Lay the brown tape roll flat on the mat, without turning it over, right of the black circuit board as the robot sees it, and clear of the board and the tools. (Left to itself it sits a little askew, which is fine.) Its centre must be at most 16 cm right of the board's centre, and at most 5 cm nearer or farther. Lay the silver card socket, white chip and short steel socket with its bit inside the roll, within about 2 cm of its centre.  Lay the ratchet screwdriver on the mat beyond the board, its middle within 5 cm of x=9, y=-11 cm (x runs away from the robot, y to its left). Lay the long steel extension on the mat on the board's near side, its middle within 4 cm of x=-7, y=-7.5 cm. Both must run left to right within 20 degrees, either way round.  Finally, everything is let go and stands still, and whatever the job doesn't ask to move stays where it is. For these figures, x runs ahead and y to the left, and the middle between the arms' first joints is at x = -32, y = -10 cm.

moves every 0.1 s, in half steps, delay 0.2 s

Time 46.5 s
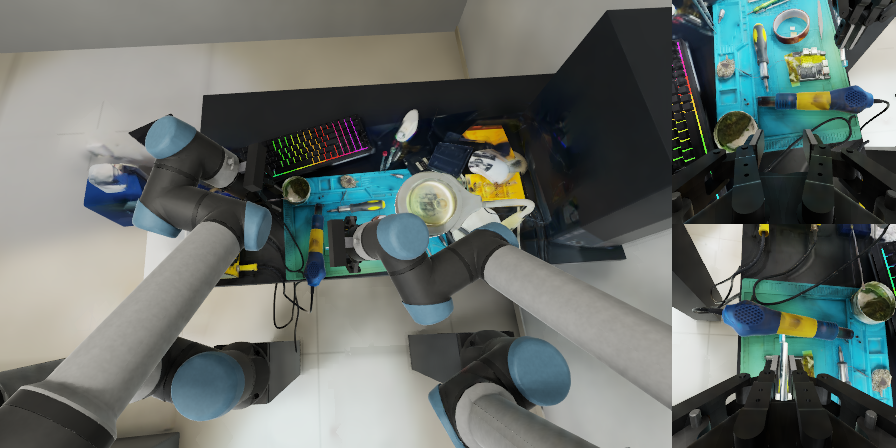C571 R500697301463591519493477597008 L462682328546589499497500400040

R509604471
R502590486
R497570492
R495554496
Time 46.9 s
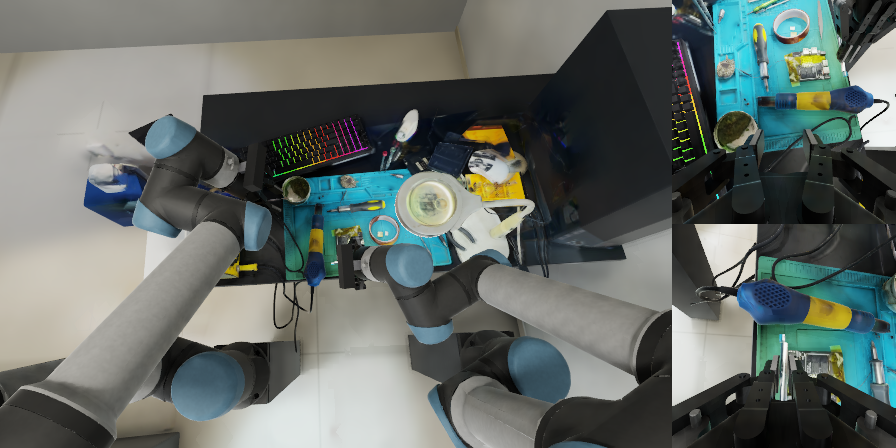C571 R502711296460589521492474596008 L462682328546589499497500400040

R495536496
R498522495
R498514495
R500508494
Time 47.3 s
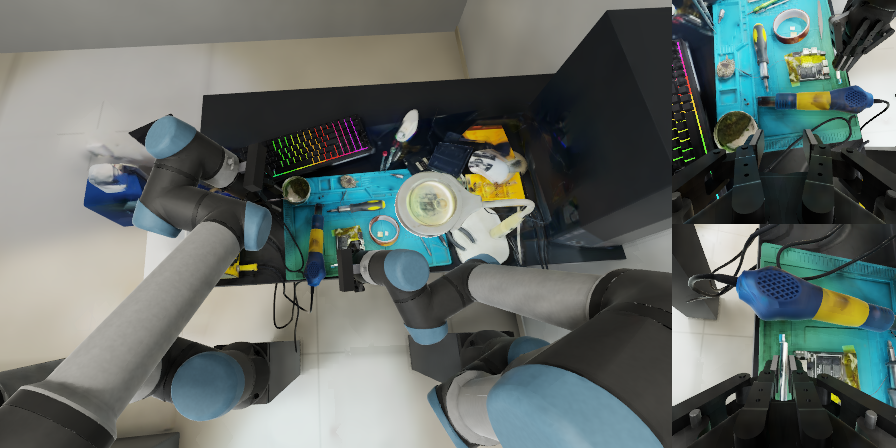C571 R502716296460589521492473596008 L462682328546589499497500400040

R500506494
R500506494
R500504494
R500504496
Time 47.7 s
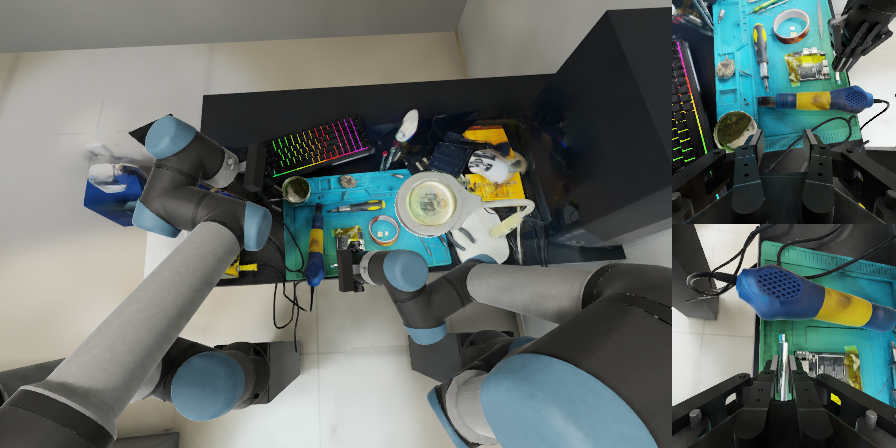C571 R501717296460589521492474596008 L462682328546589499497500400040

hold
hold
hold
hold
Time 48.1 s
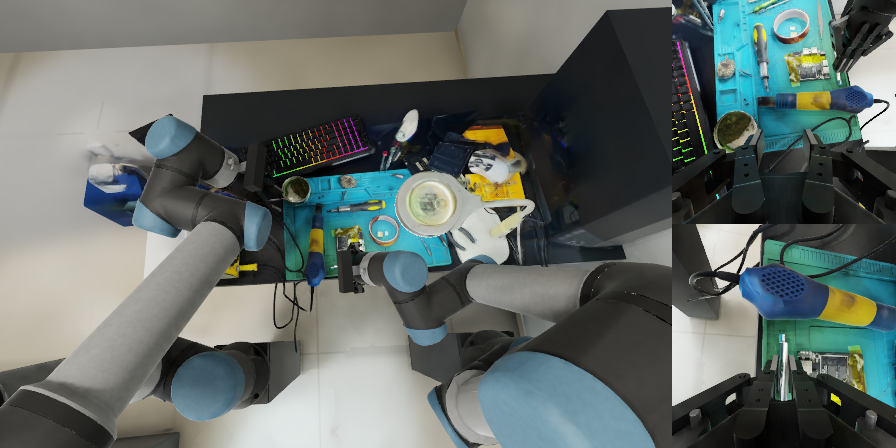C571 R501718295460589521492474596008 L462682328546589499497500400040

hold
R503488499500500500514
R505476498500500500508
R507446499500502500508
R508420501501502498508
R496382516498504495500
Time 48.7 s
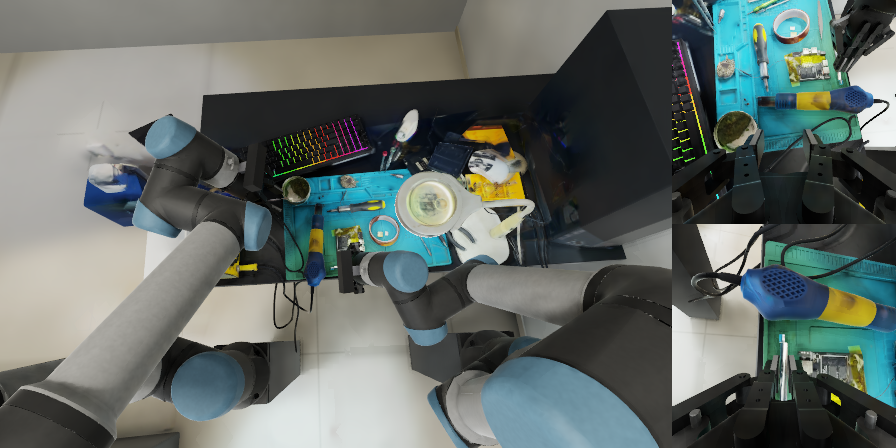C571 R502716295460589520492474596016 L462682328546589499497500400040

R485354531498506495500
R471336555495506491500
R463328576493508491500
R463342602488506493500
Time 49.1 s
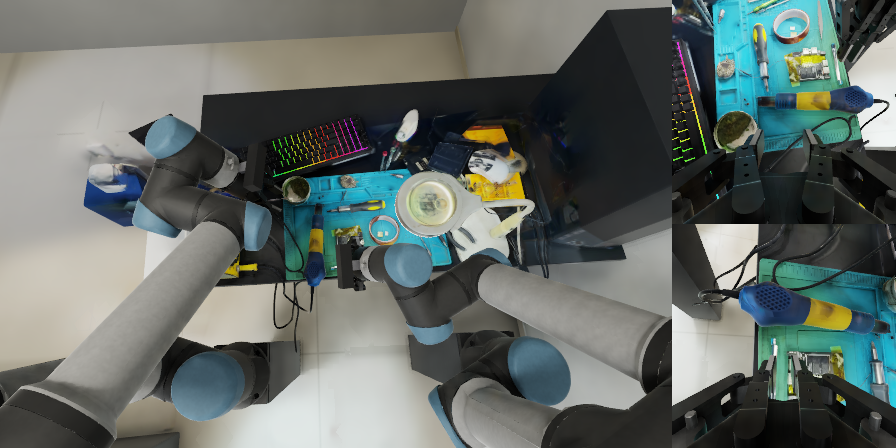C571 R501703297462590520493476597016 L462682328546589499497500400040

R468360621483504493500
R483392647480502496500
R499418666475500498500
R528450671473500502500
